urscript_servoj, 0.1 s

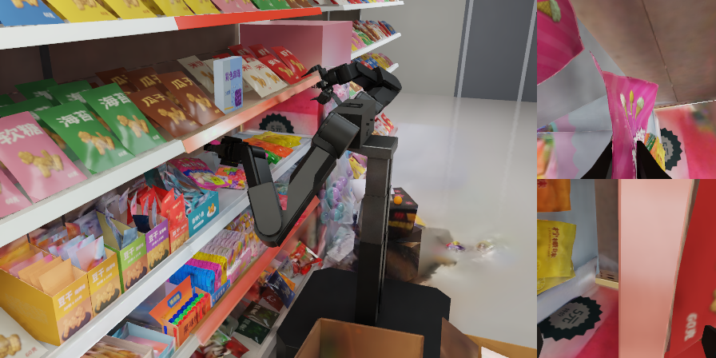R joints -33 95 -19 -142 -72 35 75, 262 -296 282, 92 0 -40, 40 3 92, 99. L joints 28 -39 -11 130 126 57 -17, 435 171 115, 76 -61 -22, -3 -37 93, 13. Camera -393 1723 644, 36 -87 -34, -92 -38 0
servoj([-0.5753, 1.6631, -0.3257, -2.4791, -1.2496, 0.6167, 1.3031]) # right
rq_move(1) # right
servoj([0.4941, -0.6853, -0.1932, 2.2705, 2.1916, 0.9943, -0.2923]) # left
rq_move(222) # left

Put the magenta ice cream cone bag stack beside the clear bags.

rq_move(2) # right
servoj([0.4550, -0.6096, -0.1513, 2.2750, 2.0750, 1.0219, -0.3770]) # left
rq_move(255) # left
